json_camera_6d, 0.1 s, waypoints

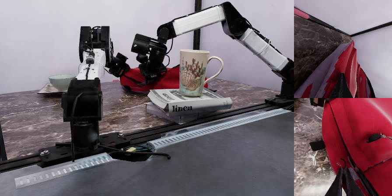R 6 -66 1106, -21 62 75, 85 -26 45, 9. L -85 -140 1273, 58 15 80, 48 -86 -18, 0. Camera 269, -1 -97 -25
{"right": {"position": [0.006, -0.066, 1.106], "rotation": [-0.479, -0.737, 0.476, 0.852, -0.262, 0.453], "gripper": 0.009}, "left": {"position": [-0.085, -0.140, 1.273], "rotation": [-0.658, -0.487, 0.574, 0.476, -0.860, -0.183], "gripper": 0.000}}

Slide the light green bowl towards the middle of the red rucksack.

{"right": {"position": [0.007, -0.075, 1.098], "rotation": [-0.475, -0.736, 0.482, 0.850, -0.242, 0.468], "gripper": 0.001}, "left": {"position": [-0.085, -0.134, 1.275], "rotation": [-0.658, -0.486, 0.576, 0.483, -0.859, -0.173], "gripper": 0.000}}
